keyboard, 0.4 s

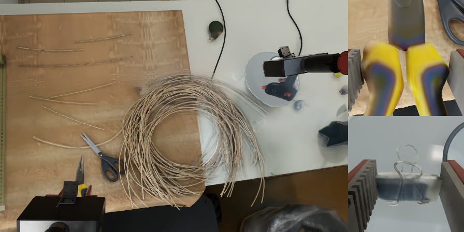R 425 737 386, -9 91 40, 97 -1 23, 33. L -123 685 4, 0 90 44, 100 1 -1, 46. Camera 792, 14 95 27, 99 -15 0

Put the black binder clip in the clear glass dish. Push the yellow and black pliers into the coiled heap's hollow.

R> a1 r1 x33 L> d23 r4 w22 i2 e6 j1 x45
